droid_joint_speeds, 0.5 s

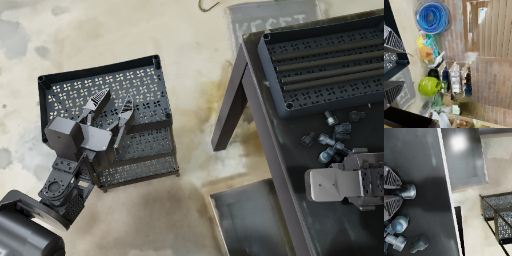R joints -47 -93 75 -156 -10 62 38, 269 -301 760, 21 6 -98, 98 -5 20, 10. L joints 9 32 -19 -124 29 23 10, 481 109 789, 88 -40 -26, -40 -92 5, 42. Camera 147 -4 1467, 35 -4 -94, -12 -99 0

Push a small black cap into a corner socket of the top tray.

[-0.05, -0.06, -0.04, -0.05, -0.05, 0.00, 0.05, 1.00, 0.00, 0.00, 0.00, 0.00, 0.00, 0.00, 0.00, 0.55]
